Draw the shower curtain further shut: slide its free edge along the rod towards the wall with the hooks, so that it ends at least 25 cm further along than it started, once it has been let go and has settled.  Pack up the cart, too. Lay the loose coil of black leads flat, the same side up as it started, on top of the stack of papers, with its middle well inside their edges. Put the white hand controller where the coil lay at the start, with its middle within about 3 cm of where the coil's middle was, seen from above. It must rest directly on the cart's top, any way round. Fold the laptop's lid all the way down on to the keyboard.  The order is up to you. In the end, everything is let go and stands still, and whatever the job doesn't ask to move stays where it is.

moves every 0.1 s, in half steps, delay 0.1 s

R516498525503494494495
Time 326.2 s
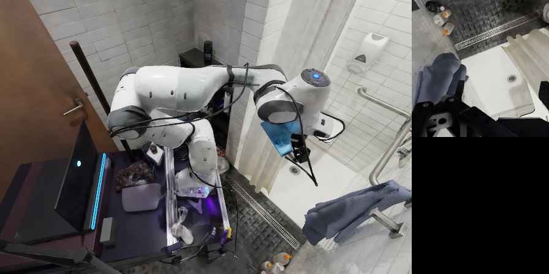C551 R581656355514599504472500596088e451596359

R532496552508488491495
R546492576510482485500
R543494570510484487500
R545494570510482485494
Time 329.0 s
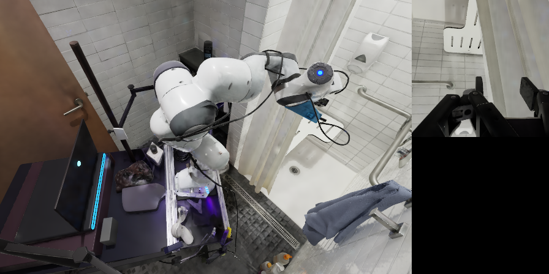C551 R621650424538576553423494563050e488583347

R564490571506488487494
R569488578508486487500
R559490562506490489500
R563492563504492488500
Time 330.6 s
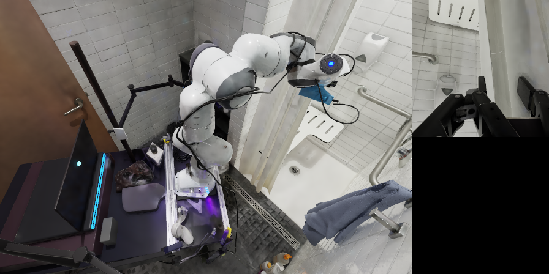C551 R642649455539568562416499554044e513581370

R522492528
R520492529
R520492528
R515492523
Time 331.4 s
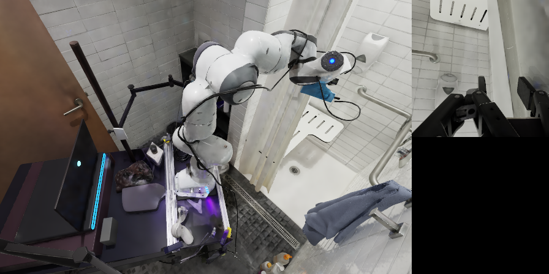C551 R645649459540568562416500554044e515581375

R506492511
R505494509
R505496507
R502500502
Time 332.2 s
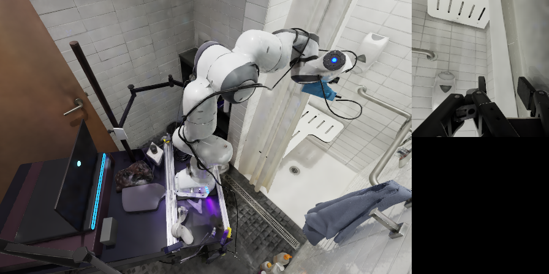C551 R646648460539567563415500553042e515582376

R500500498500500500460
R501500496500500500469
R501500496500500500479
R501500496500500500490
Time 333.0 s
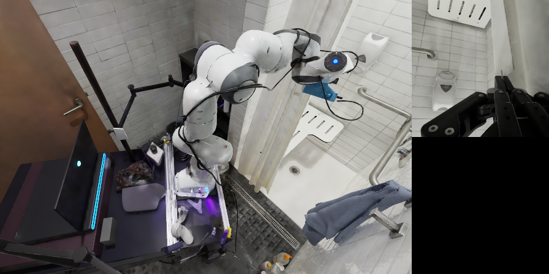C551 R647648458539567564415500552004e516582376

R556500426
R560500427500504500496
R564502429500506500496
R566502430500506500496
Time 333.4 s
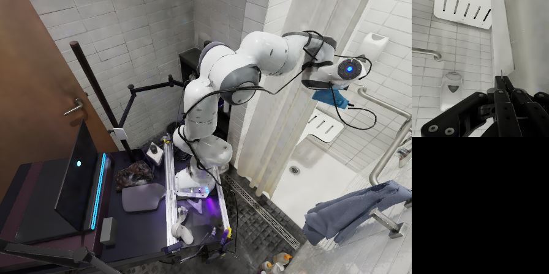C551 R654648447539566564415499553004e518582376

R569502426498506500496
R571502422498506500496
R571502422498506500496
R573502423500506500496
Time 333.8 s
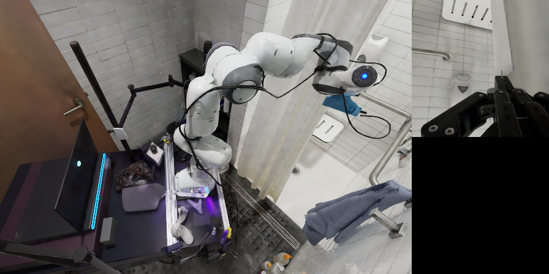C551 R662648436540566563416500554004e521583378

R574502421500506500496
R573502423500506502496
R576502421498506502496
R576502419498506502496
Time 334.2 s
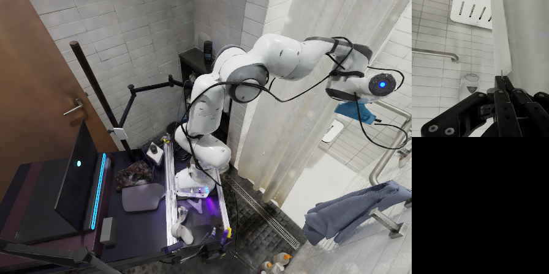C551 R671648425541566563417500555004e527585380

R576502421498508502496
R578502419500508500496
R578502419500508500496
R575502423500506500496
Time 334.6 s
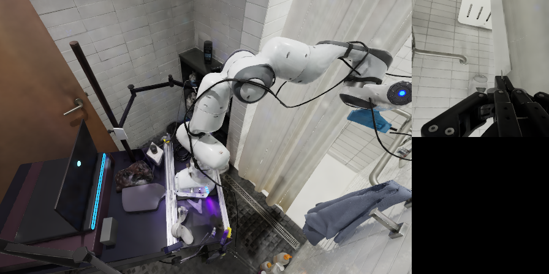C551 R679648414542566562418500557004e534589382

R560502439500506502496
R553502448500506502496
R548502455500506502496
R543502456500506502496
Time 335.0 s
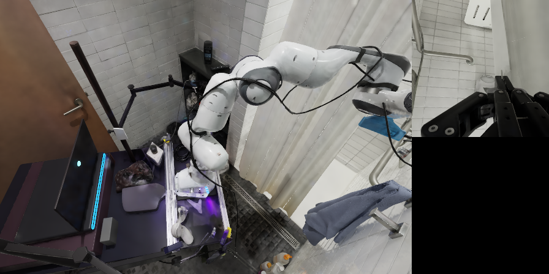C551 R686648406543566561418500557004e540592383

R541502460500506502496
R536502463
R534502467
R531502471
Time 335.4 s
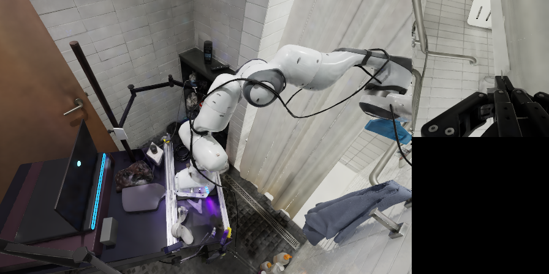C551 R690648402543567561418500558004e544595383

R529502470
R527502470500506500496
R527502472500506500496
R522502475
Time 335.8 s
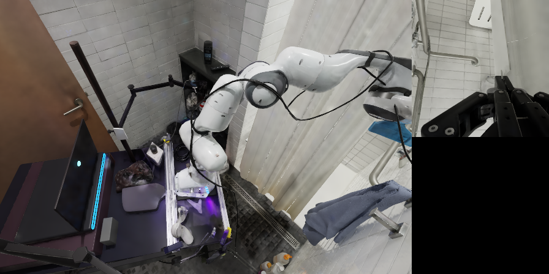C551 R692648400543567561419500558004e546596383

R517502481
R515502482
R515502484
R513502484
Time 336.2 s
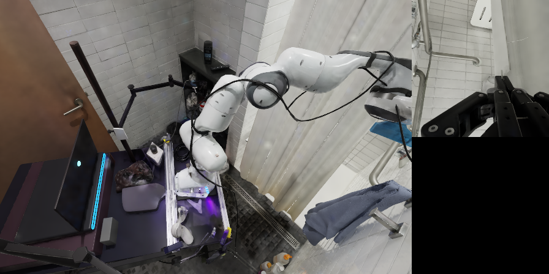C551 R693648399544567560419500558004e547597383

R513502484
R510502485
R508502489
R505502495
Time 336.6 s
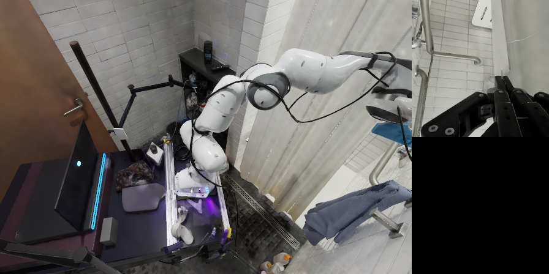C551 R694648398544566560419501559004e548597382

hold
hold
R500502502500502502540
R500502500500502502540
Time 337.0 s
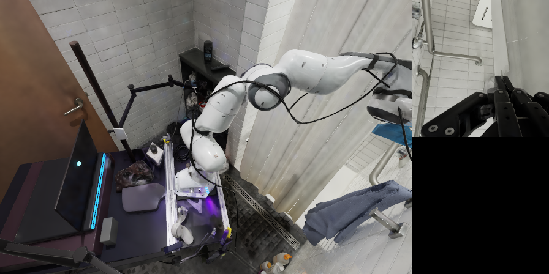C551 R695648397544566560419500559005e548598382

R500502500500502502540
R500502502498500500540
R481500479498498500540
R463500454498498500535
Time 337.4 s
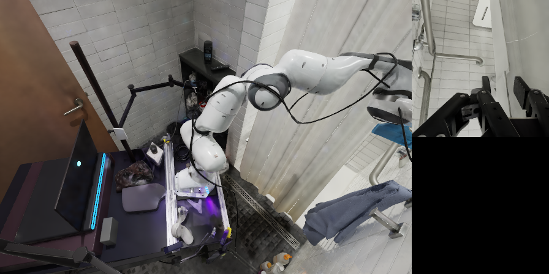C551 R695648397544566560420499560035e548598382

R454500444498498500525
R431502436498498500515
R413502437498494500505
R411502449498494500500
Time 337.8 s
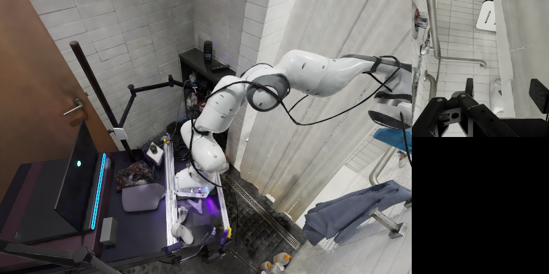C551 R693649389545567558422498562070e546596379

R396508467496492501500
R385514482493492503500
R380520493491492503500
R373524508489494504519
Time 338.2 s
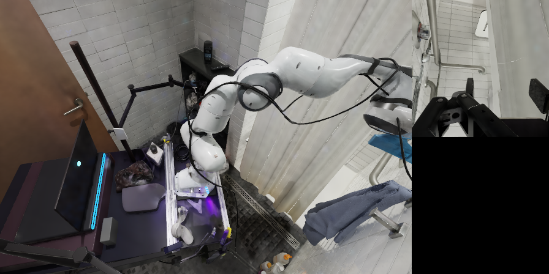C551 R683649381544570556422499562069e538590375

R369530519489494506519
R364532527491494509515
R391526525497494508505
R391526525497496508500
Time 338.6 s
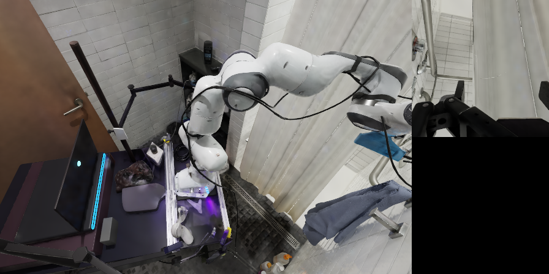C551 R670652382541576551421501561088e527585371

R387530524494496509500
R378536527492496511500
R398528528495496507500
R396528530495496507500
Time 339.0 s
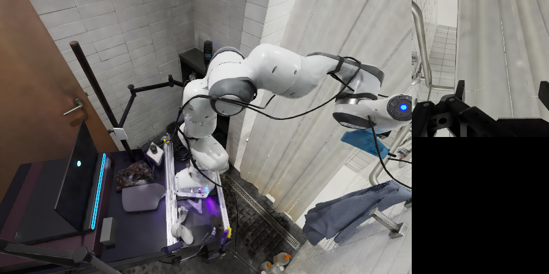C551 R658655384538580547421501562087e517582365

R390530529495496507500
R380536531492496509500
R401530525495496507500
R397532522495496507500
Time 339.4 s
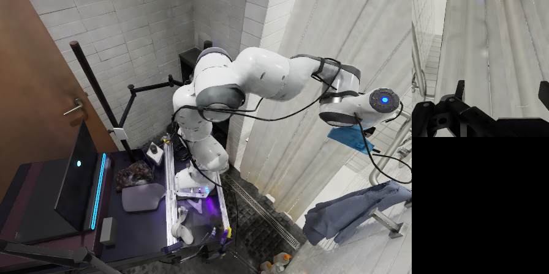C551 R647658387534583543421500562087e508581360

R394534519492496509500
R381540519490496511500
R402534519493496507500
R400534518493496507500
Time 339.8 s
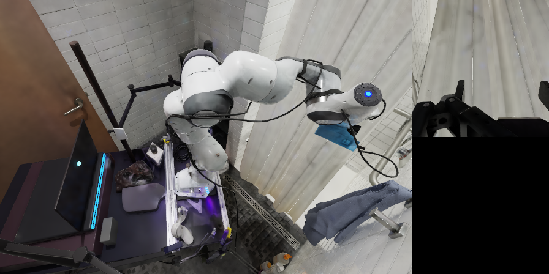C551 R636661390531587540421500562087e499581356

R394536517491496507500
R384542518489496508500
R402534515491496507500
R398536516491496509500
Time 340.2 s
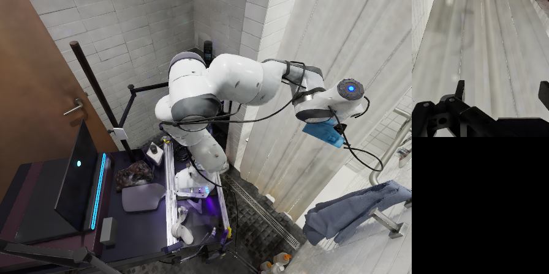C551 R625664392528589535421500561087e491581353

R394538515491496509500
R382542517488496512500
R399536512490496511500
R395536511490496511500
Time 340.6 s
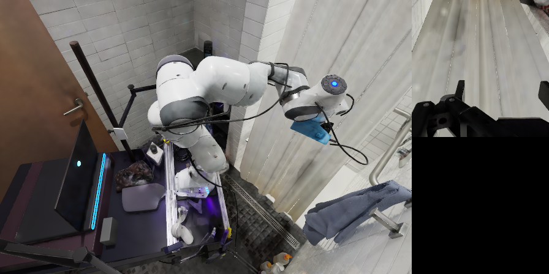C551 R615666395526592531421501562087e484583352

R389538509488496512500
R377544511488494514500
R397538508490494513500
R395538508488496510500
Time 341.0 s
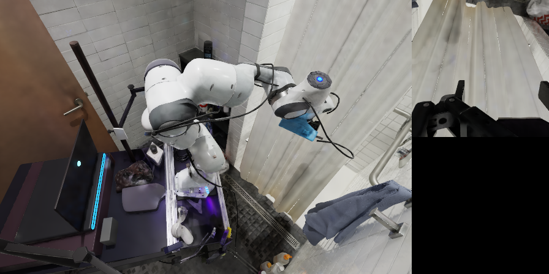C551 R604669398522594527421501562087e476585351

R390538507488496512500
R385542508486496512500
R400536502488496510500
R409534500488496510500
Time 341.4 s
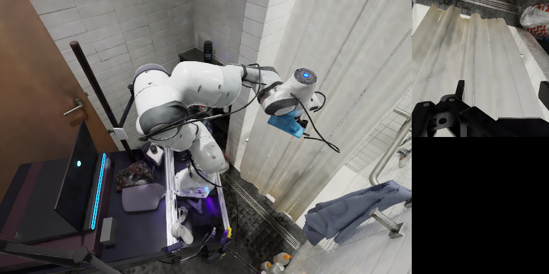C551 R593672400518596522421500561087e470587350

R417532497491496509500
R424532496491496509500
R430532495491496509500
R436530494491496509500
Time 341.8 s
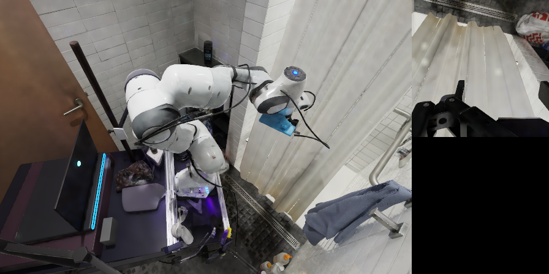C551 R585674402515597519421500561087e464590349

R442528493493496507500
R447526491493496507500
R449526490493496507500
R451526490493496507500
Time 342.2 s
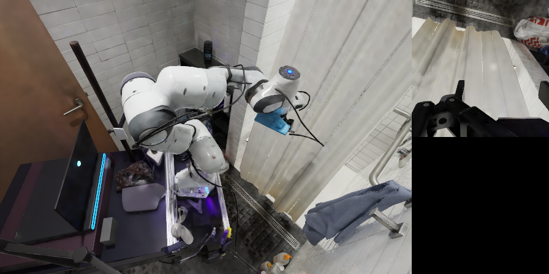C551 R581675403514598517421500561087e462591348

R451526492493496507500
R457524491495496507500
R461522490495496505500
R467520489495496505500
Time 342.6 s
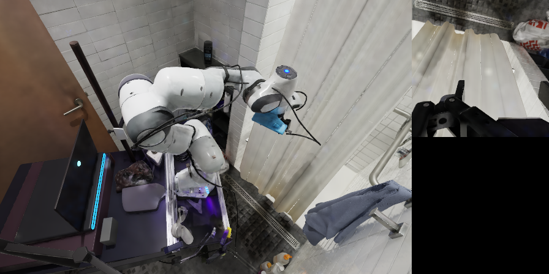C551 R579676403513598516421501562087e460592348

R469520489495496505500
R469520489495496505500
R469520489495496505500
R475516492497496504500
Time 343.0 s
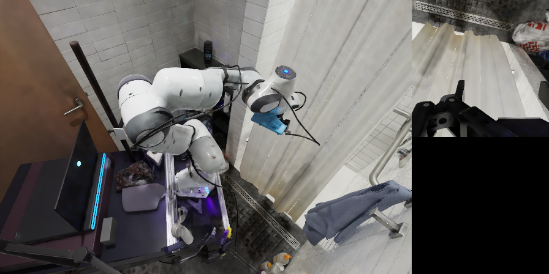C551 R577677402512598515421500561087e459593348

R483510495
R490504498
R496500501
hold
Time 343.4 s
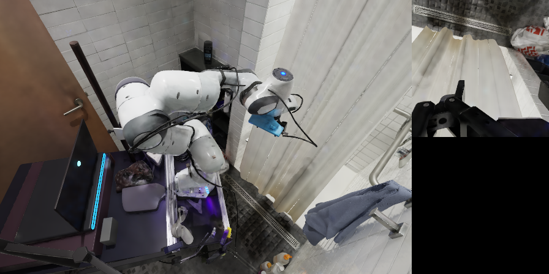C551 R575679401511598514421500561087e458594347

R501500504
R501500504
R501500504
hold
hold
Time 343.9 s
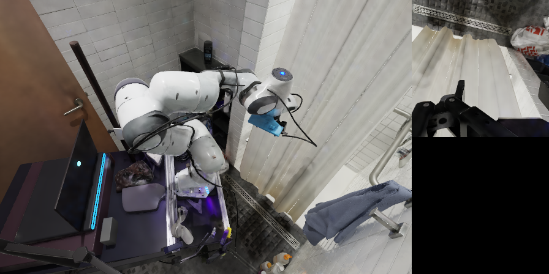C551 R574679401511598514420500560087e457594347

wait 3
R498500510e506496501
R482500534500496502500e504498499
R456502570499492504500e501500496
R421504611499490506500e497504493
R382510643499488508500e489510490
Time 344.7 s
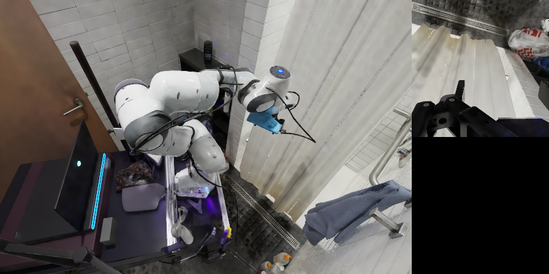C551 R571679407510599514418500557087e458594346

R343520657499486508500e482516483
R307532653496486510500e476526474
R276546634494486509500e469536465
R256560605491488507500e465544454
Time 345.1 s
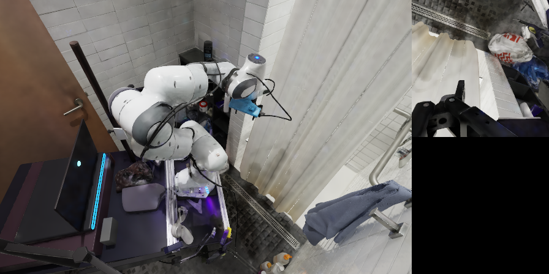C551 R548682431503599513412497547087e458595343

R248574569487488504500e463552441
R250586529486490502500e464560433
R266596493486492498500e469566426
R291602462486496496500e477568419
